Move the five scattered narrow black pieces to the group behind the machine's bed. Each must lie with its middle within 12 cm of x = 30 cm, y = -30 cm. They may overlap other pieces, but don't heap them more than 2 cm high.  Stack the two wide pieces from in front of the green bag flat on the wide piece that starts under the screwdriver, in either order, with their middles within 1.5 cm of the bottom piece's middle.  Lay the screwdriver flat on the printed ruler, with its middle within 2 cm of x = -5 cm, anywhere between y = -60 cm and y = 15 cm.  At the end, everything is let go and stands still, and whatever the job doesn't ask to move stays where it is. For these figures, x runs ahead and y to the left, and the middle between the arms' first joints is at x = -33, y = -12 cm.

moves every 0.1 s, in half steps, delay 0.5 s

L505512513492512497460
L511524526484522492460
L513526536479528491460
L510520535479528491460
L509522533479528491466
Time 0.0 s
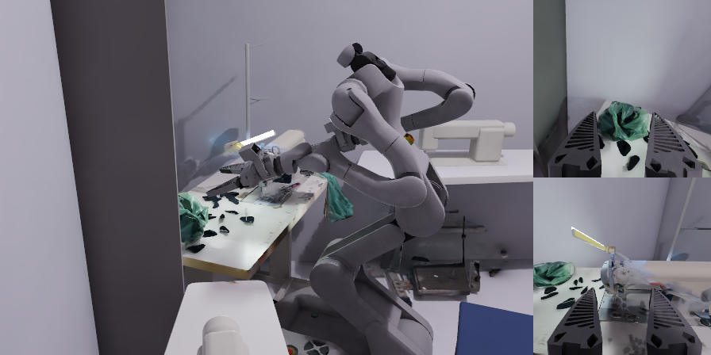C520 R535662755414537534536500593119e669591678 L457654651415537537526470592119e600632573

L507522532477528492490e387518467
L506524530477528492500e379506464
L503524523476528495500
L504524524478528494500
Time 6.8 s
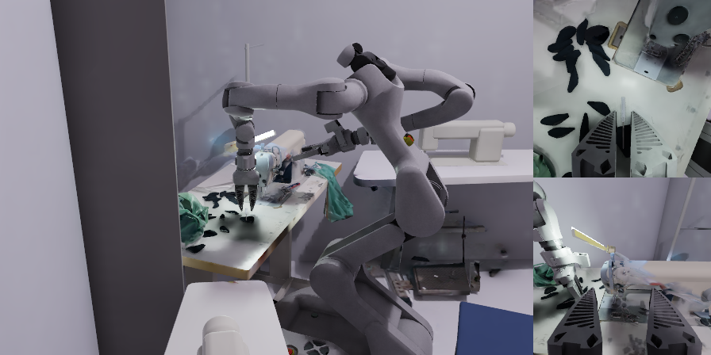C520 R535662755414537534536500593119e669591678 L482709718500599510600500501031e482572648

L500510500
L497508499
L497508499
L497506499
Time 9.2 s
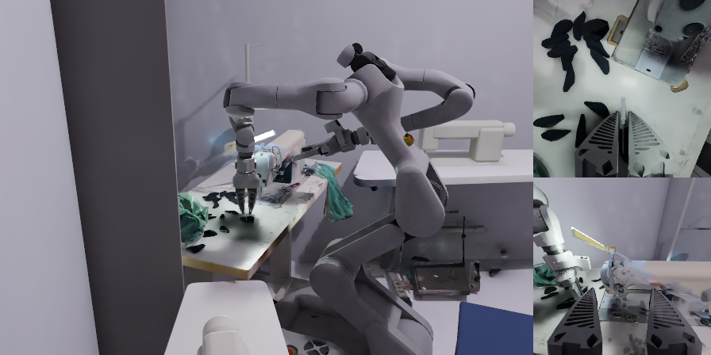C520 R535662755414537534536500593119e669591678 L482712718500600510600500501017e483572650

L500500500500500500495
L500500500500500500495
L503482497500502500495
L506464493500504500507
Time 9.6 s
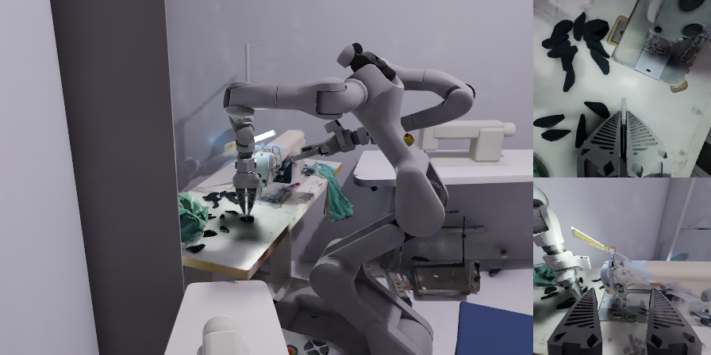C520 R535662755414537534536500593119e669591678 L482712718500600510600499501009e483572650

L513460479500506500500
L521466467500506500500
L533478454500508500500
L540488444501510502500
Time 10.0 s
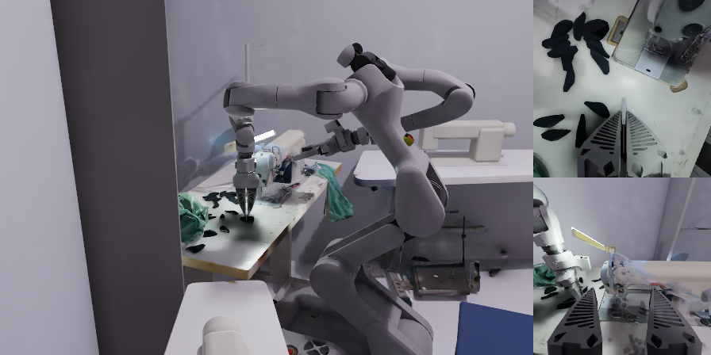C520 R535662755414537534536500593119e669591678 L483711718501600510600499500008e483571649

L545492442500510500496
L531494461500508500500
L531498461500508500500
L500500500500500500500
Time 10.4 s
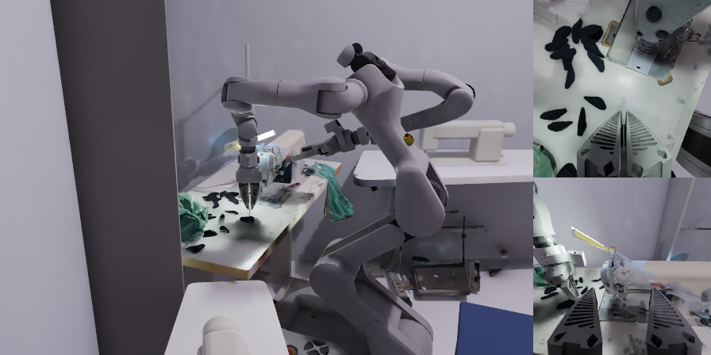C520 R535662755414537534536500593119e669591678 L487704712501600510600499495004e481567644

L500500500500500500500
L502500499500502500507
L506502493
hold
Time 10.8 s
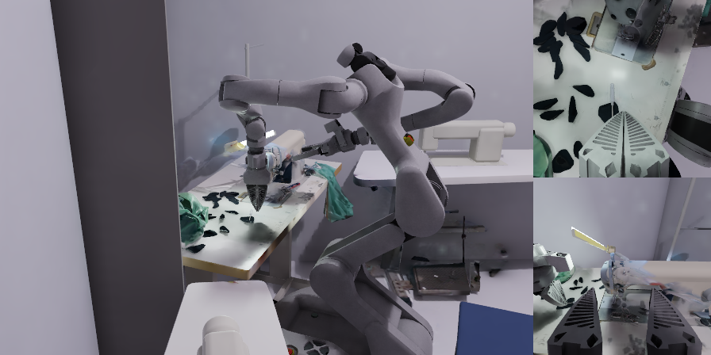C520 R535662755414537534536500593119e669591678 L495703703501600509599500489000e479565637

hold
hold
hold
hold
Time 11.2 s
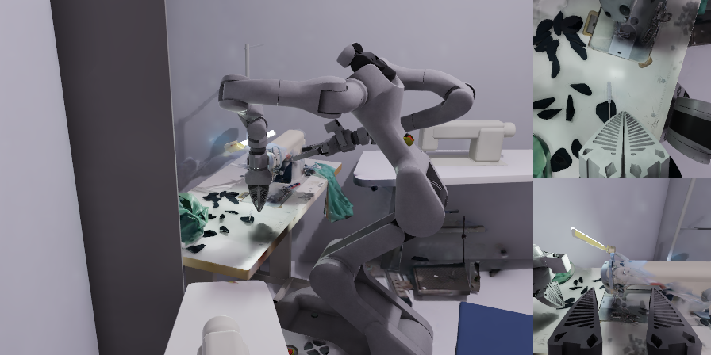C520 R535662755414537534536500593119e669591678 L495703703502600509599499488000e479565636

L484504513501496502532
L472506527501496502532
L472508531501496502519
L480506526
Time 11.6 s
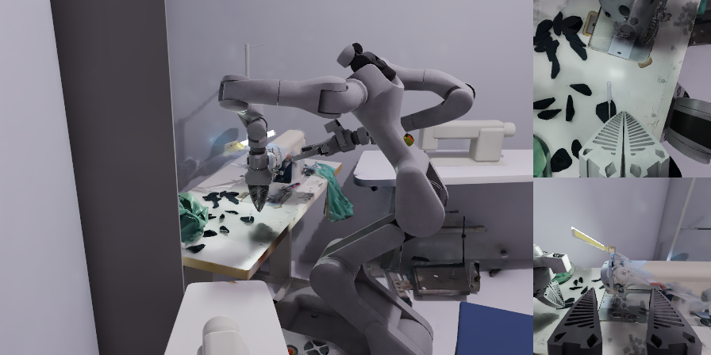C520 R535662755414537534536500593119e669591678 L495703703502600509599499488000e479565637

L485504521502498499500
L488504518
L491504515500498500500
L495502513
L496502510
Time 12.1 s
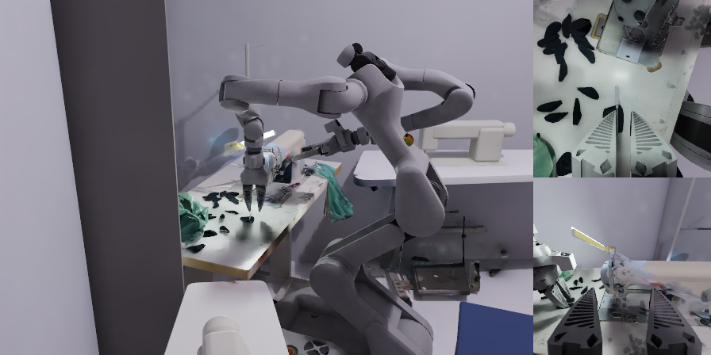C520 R535662755414537534536500593119e669591678 L489704707500600510600501491031e479566639

L498502510502498499500
L495502509
L494502511e506492515
L494502511e507492517
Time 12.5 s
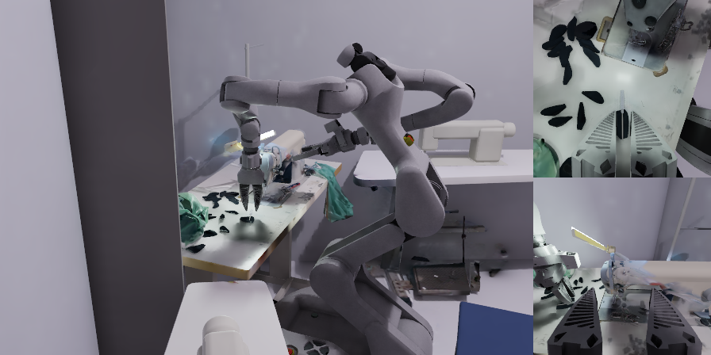C520 R535662755414537534536500593119e669591678 L487705710500599510600501492031e480566641

L496498512
L501498508
L502500506
L502500504
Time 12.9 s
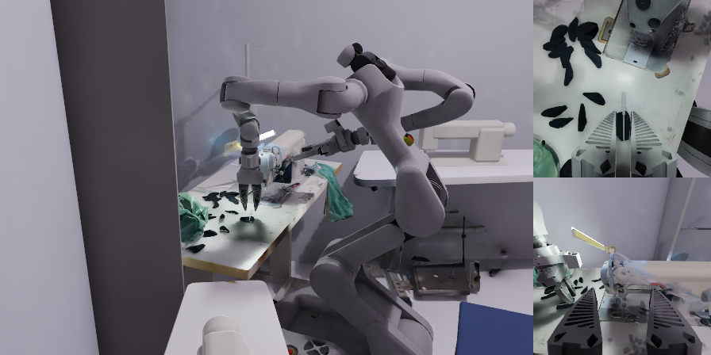C520 R535662755414537534536500593119e669591678 L486706711500599510600501493031e480566643

L502500504
hold
hold
hold
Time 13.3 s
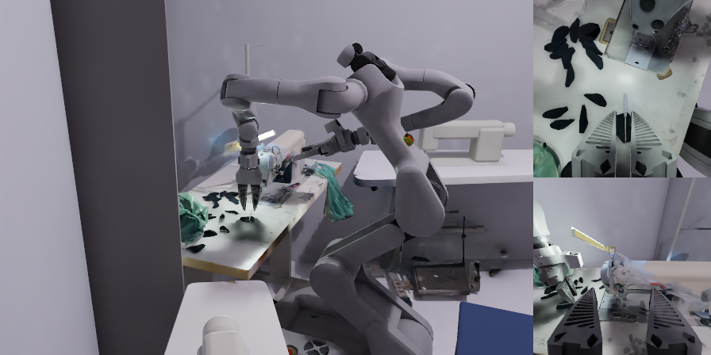C520 R535662755414537534536500593119e669591678 L485705712500599511600501493031e481566644

L503510507
L505518513499498498500
L508520514
L505516511
L506514508
L502512504
L500512500
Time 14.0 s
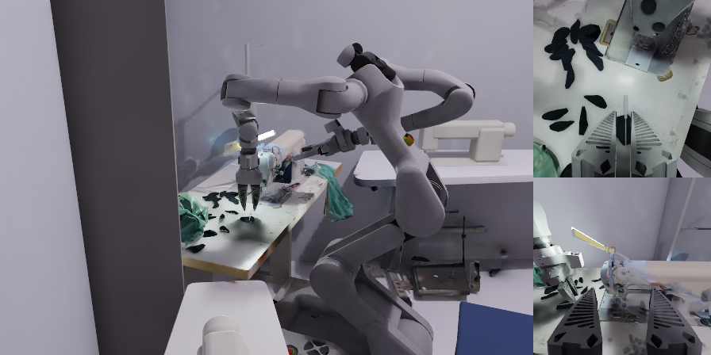C520 R535662755414537534536500593119e669591678 L486707713500599511600501493031e481566645

L498512501
L498514501
L498512501
L500508500
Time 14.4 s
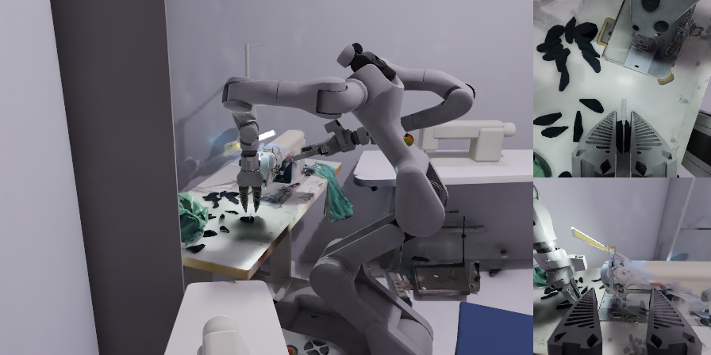C520 R535662755414537534536500593119e669591678 L487709715501599511600500494031e482568647

hold
hold
hold
hold
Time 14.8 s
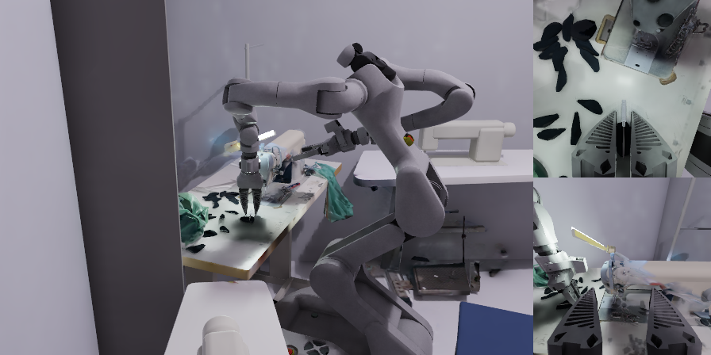C520 R535662755414537534536500593119e669591678 L487712715501599511600500494031e482570648

L497502499500500500495
L498502501500500500495
L500502500500500500494
L500500500500500500494
L500500500500500500494
L500500500500500500494
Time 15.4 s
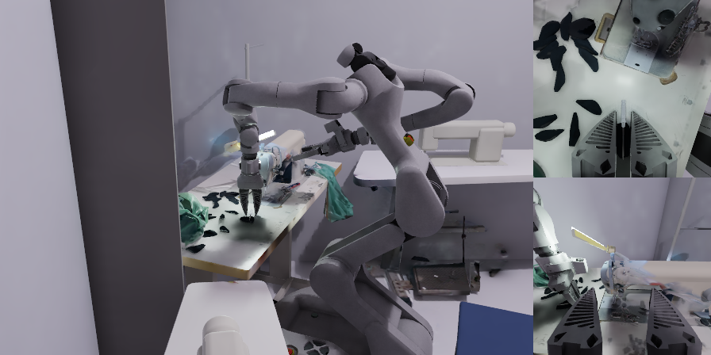C520 R535662755414537534536500593119e669591678 L487712715501599511600500494030e482570648

L500500500500500500494
L500500500500500500494
L500500500500500500495
L500500500500500500495
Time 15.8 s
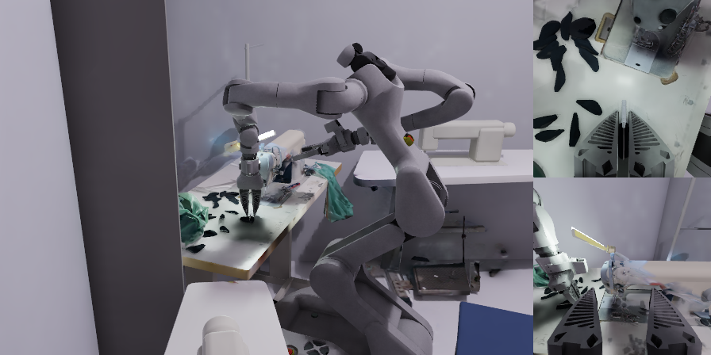C520 R535662755414537534536500593119e669591678 L486712715501599511600500494019e482571648

L500500500500500500495
L500500500500500500495
L500500500500500500495
L503480497500502500507
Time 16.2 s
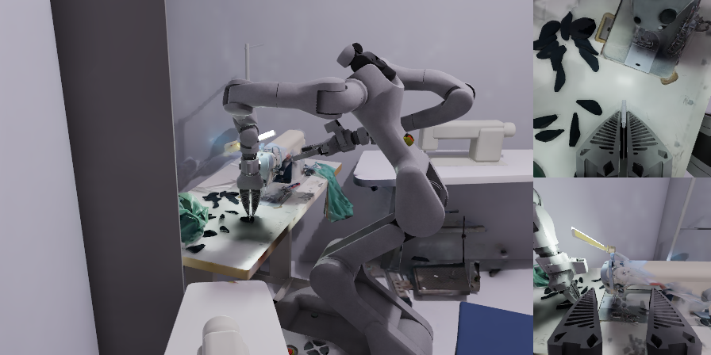C520 R535662755414537534536500593119e669591678 L486712715501599511600500494009e482571648

L506460493
L517456478500506500500
L523462462498508501500
L537476448498508501500
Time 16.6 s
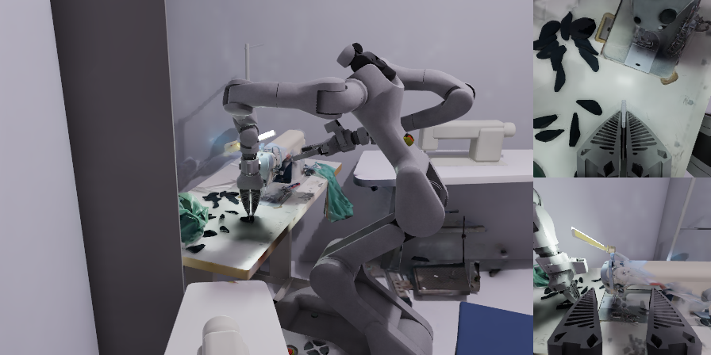C520 R535662755414537534536500593119e669591678 L486712715501599511600500494008e482570648

L541488442500508500500
L546494438500510500500
L532494456500506500500
L532496458499508498500e489504463
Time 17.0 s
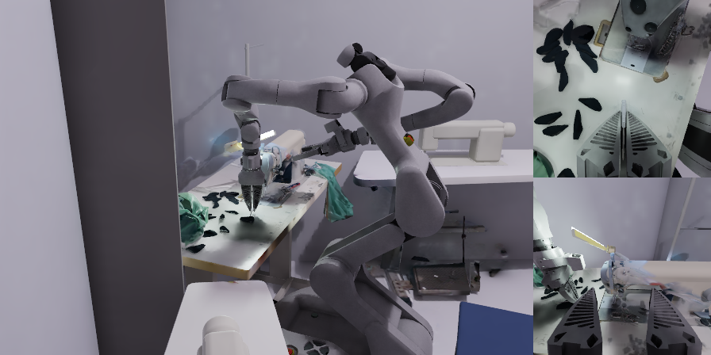C520 R535662755414537534536500593119e669591678 L490706712501599510599500490008e481566644

L539500449500512500500
L546504438500514500500
L533504454500510500500
L525508466500514500500
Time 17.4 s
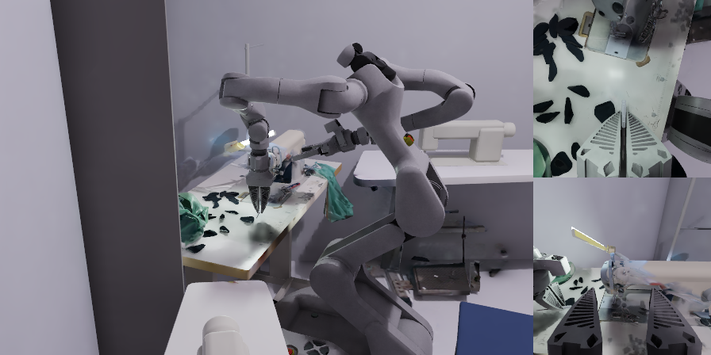C520 R535662755414537534536500593119e669591678 L497704701501599510599500484008e479564636

L522512469500520500500
L527512467499518498500
L523510471499514498500
L516506480499508498500
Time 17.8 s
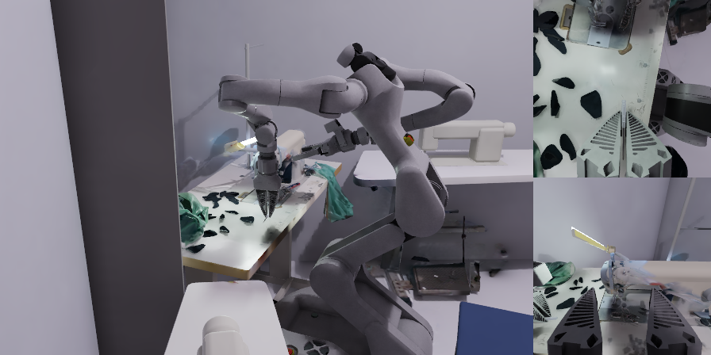C520 R535662755414537534536500593119e669591678 L505705691503599510597500476008e477565630

L510510487498504501500
L506516489498504501500
L507516491
L508512492
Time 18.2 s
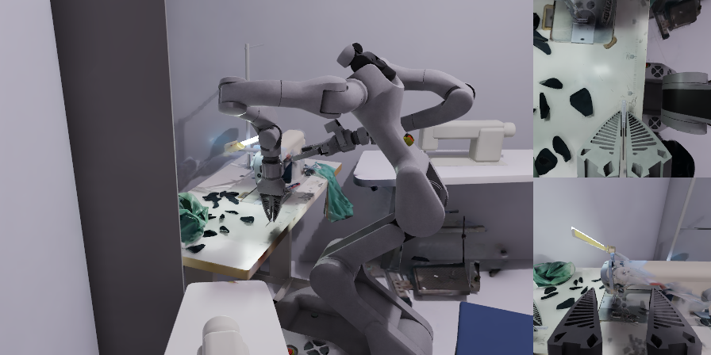C520 R535662755414537534536500593119e669591678 L509707686503599510593501464008e477566627

L507510495500502500500
L504510498
L502510499
L500512500
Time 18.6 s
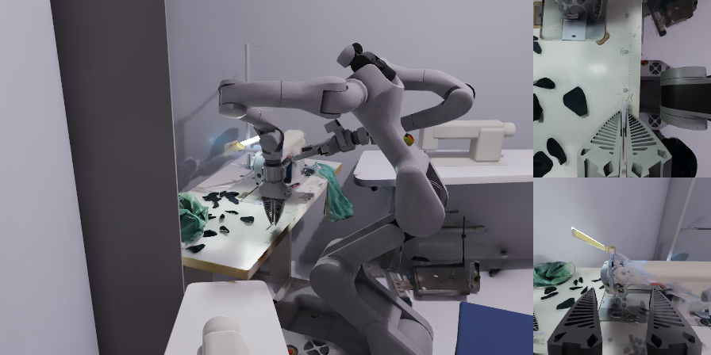C520 R535662755414537534536500593119e669591678 L510709684503599509593501462008e476567627

L500508500
hold
hold
hold
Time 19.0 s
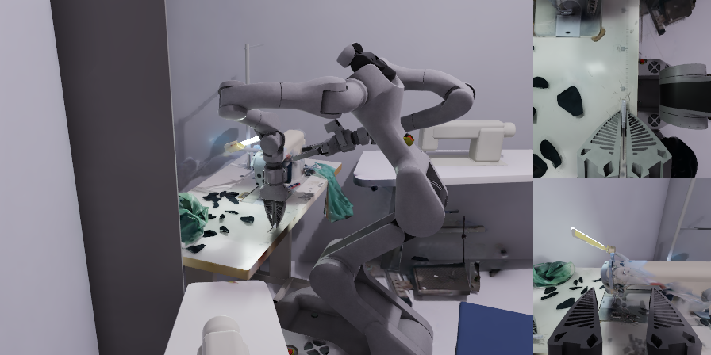C520 R535662755414537534536500593119e669591678 L511711683504600509592500461008e476569627

hold
L498500501500500500540
L498498501500500500540
L497484499500498500540
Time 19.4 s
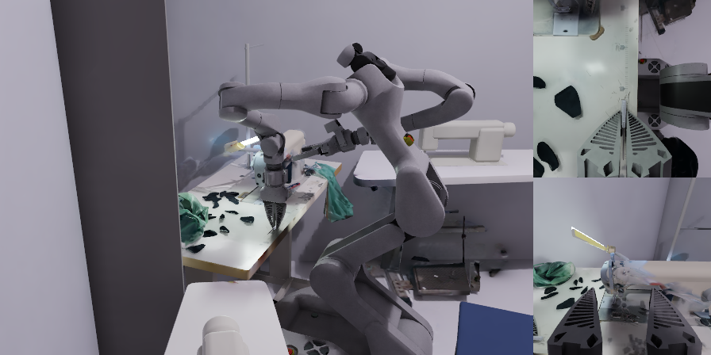C520 R535662755414537534536500593119e669591678 L511712683504599509592500461008e476570627

L494472496500496500537
L476464484500490500526
L458464472497486499511
L445472462497482499500
L439482458497478499500
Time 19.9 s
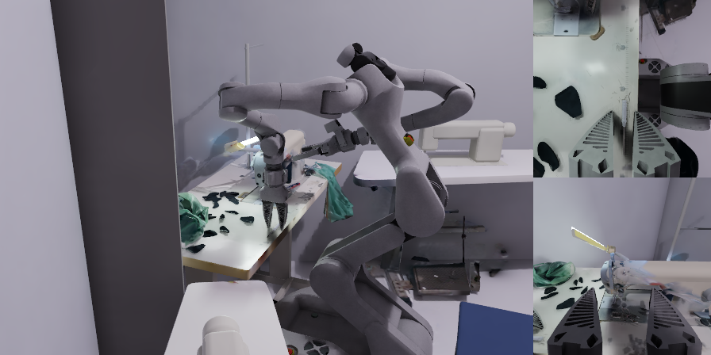C520 R535662755414537534536500593119e669591678 L511711684504599509592500462054e476568626

L437488457497478499500
L454492472498486501500
L454494472498486501500
L445496462498482501500
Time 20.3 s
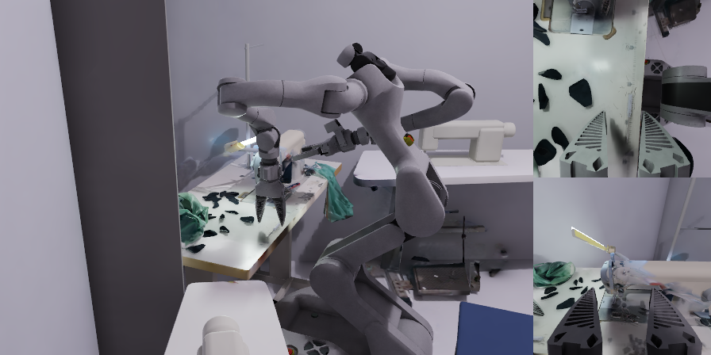C520 R535662755414537534536500593119e669591678 L504705680503600509595500470080e476564619

L432494457498478501500
L455494471497486499500
L454496472497486499500
L445498462498482501500
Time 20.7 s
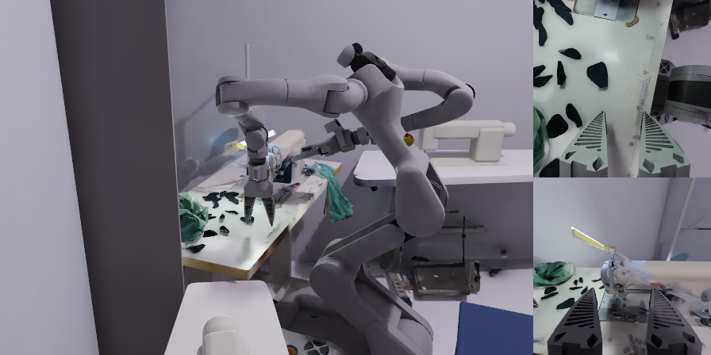C520 R535662755414537534536500593119e669591678 L494704673503600508598499481080e477562610

L434498456498478501500
L455498471500486500500
L455500471500486500500
L448500463497482499500
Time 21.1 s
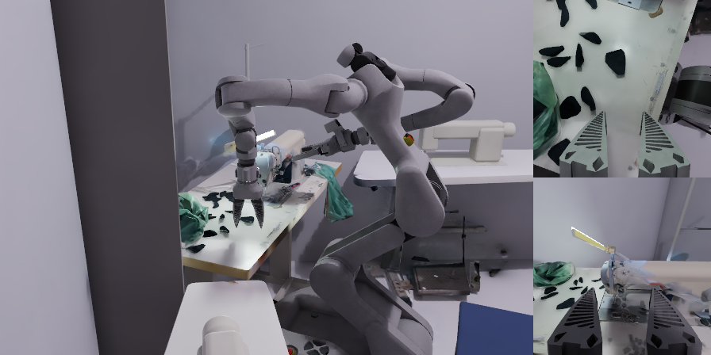C520 R535662755414537534536500593119e669591678 L484704667502600507600498492080e479561603

L435500458497478499500
L455500471497484499500
L455500471498480501500
L449502465497474499500
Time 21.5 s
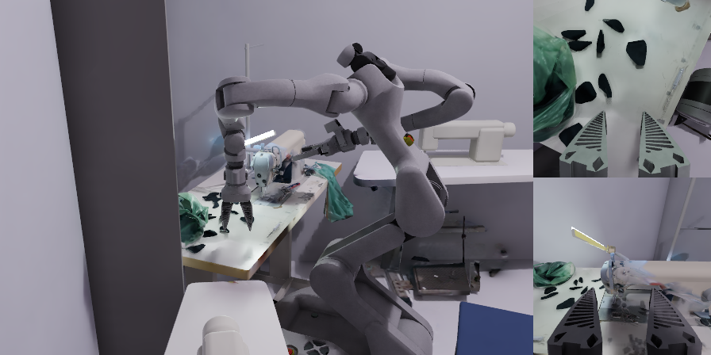C520 R535662755414537534536500593119e669591678 L474704660501600507600499504080e480561598

L448502463497474499500
L456502466497468499500
L461502469497464497500
L471502477497476499500
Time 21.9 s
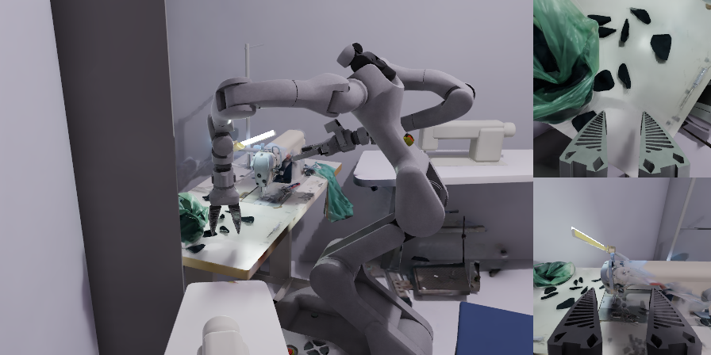C520 R535662755414537534536500593119e669591678 L464704654500600506599499517080e481561595

L477502481497476499500
L478502483497468499500
L480502484497478499500
L486502488497478499500
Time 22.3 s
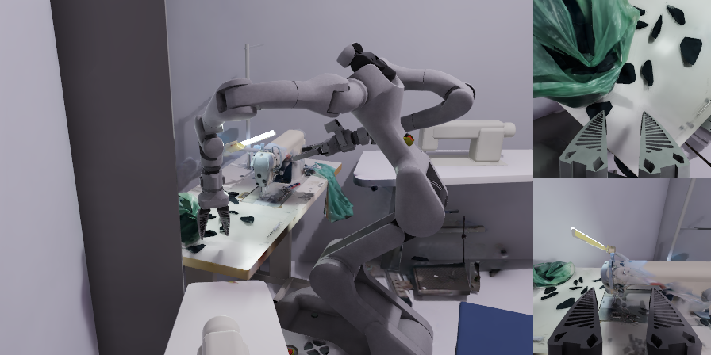C520 R535662755414537534536500593119e669591678 L453705648500600504592499538080e481562594

L487500490497472499500
L485500491498480501500e498494510
L487500495500484500500
L485494500500482500500
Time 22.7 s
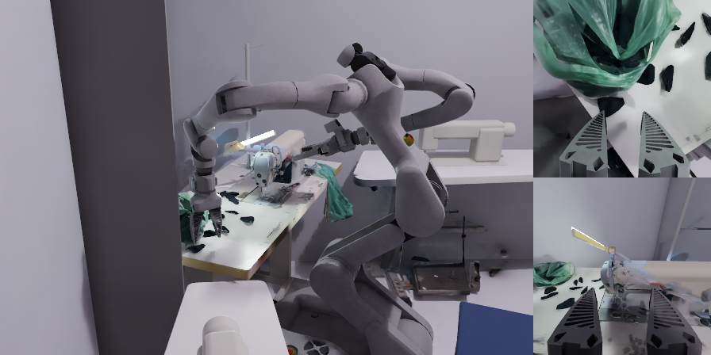C520 R535662755414537534536500593119e669591678 L449705644499600502585500553080e480563595

L484496498498482501500
L490500496498484501500
L492500497500488500500
L493500494499492498500
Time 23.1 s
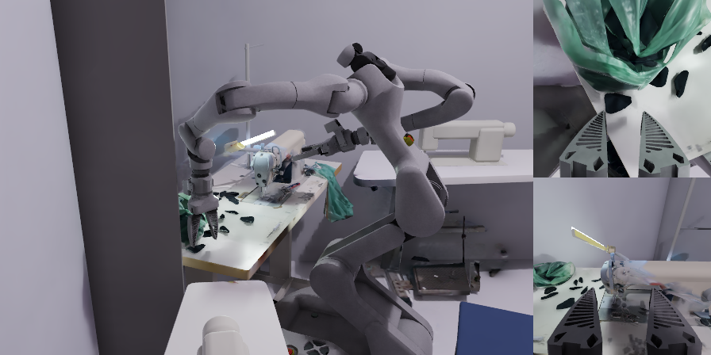C520 R535662755414537534536500593119e669591678 L447706642500600501576499565080e480563596

L493500494499494498500
hold
hold
L504500500
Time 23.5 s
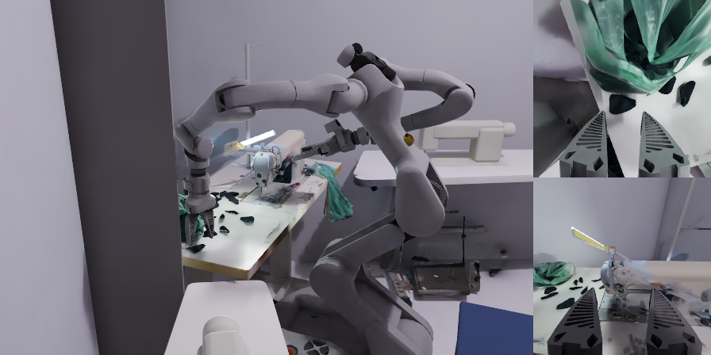C520 R535662755414537534536500593119e669591678 L444705641499600500568501573080e480563597

L504500500
L504500500
L505500502
hold
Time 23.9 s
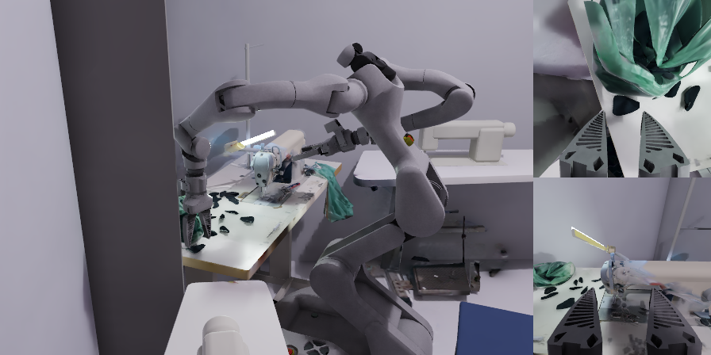C520 R535662755414537534536500593119e669591678 L443705641499600500566501575080e479563598

hold
hold
L500510504
L497520508
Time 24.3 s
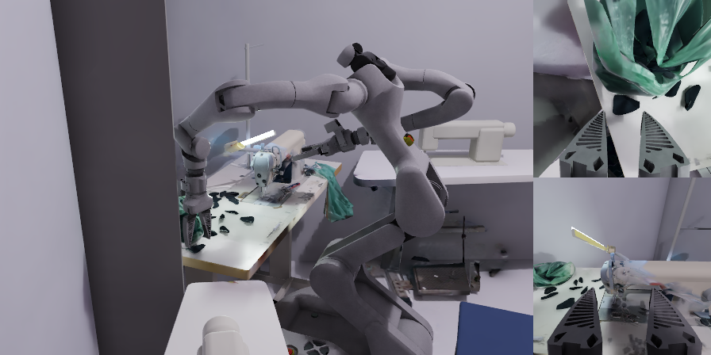C520 R535662755414537534536500593119e669591678 L443705641500600499566501575080e479564598

L492522508
L489518505
L489514505
L489510505
L489510505
L488510503
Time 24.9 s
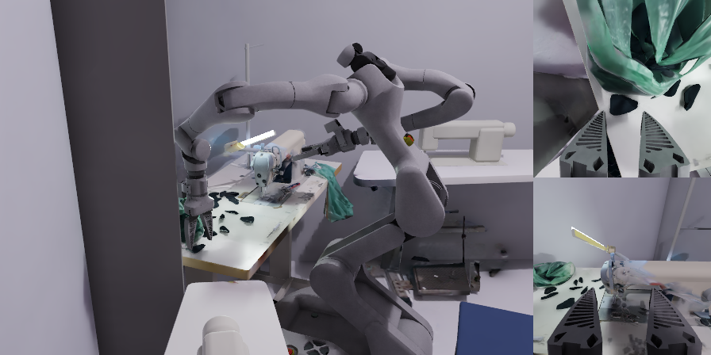C520 R535662755414537534536500593119e669591678 L444708641501600500566500575080e479565599

L488510503
L490508502
L492504501
L492500501
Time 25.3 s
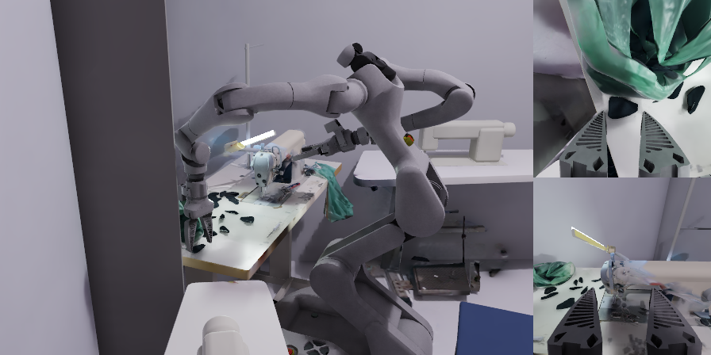C520 R535662755414537534536500593119e669591678 L444711642501600499566500575080e478567601

L490498502
L490498502
L492500501
L493500499
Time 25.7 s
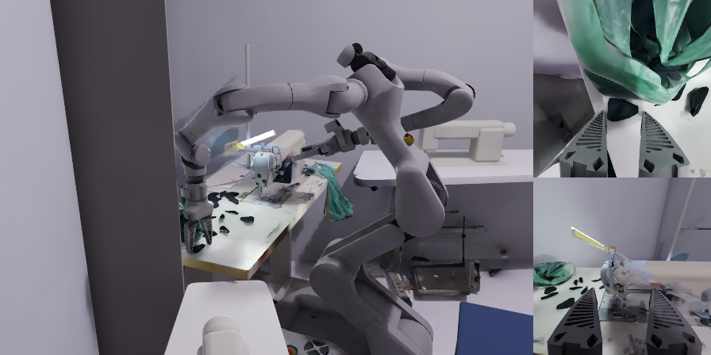C520 R535662755414537534536500593119e669591678 L444712643501600499566500575080e478567602

L496500500
hold
hold
L497500499500498500495
L497500499500498500495
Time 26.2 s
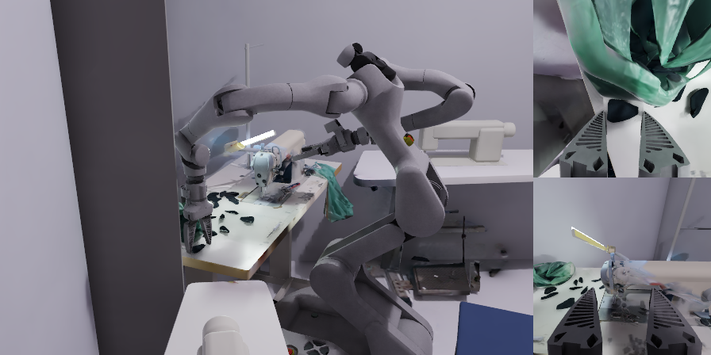C520 R535662755414537534536500593119e669591678 L443712643500600500566500575080e478567602

L500500500500500500495
L503500501500500500495
L503500501502500499495
L503500501502500499495
L503500501500500500495
